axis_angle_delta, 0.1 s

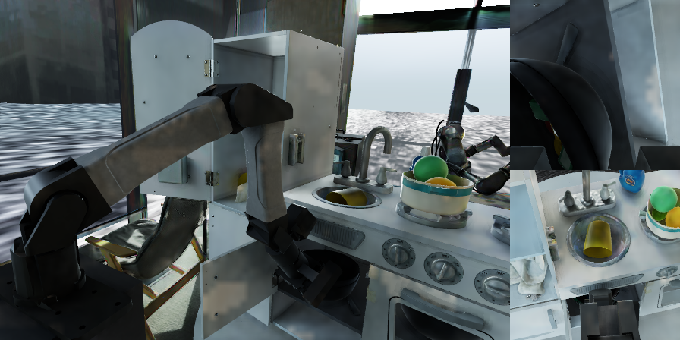R 486 -146 245, 58 -26 -77, -69 35 -63, 22. Camera -160 -348 683, 86 45 -24, 47 -88 4

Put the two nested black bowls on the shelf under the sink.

position: 0.3 -0.1 -0.9; rotation: -0.76 -0.51 -0.40 2.9; gripper: 2.9
